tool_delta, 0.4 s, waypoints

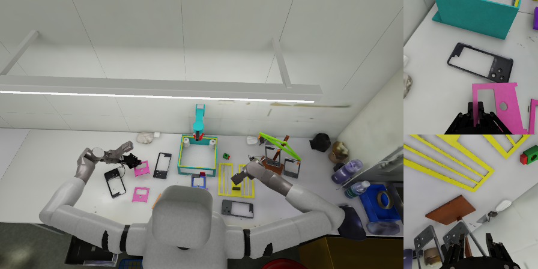R 321 1082 558, 32 80 50, -56 -27 78, 37. L -350 1158 598, 69 70 20, 29 -1 -96, 8. Camera 1235, 1 82 57, 100 -1 0

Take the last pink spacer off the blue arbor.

R527520489502513511501 L450478499503499498492
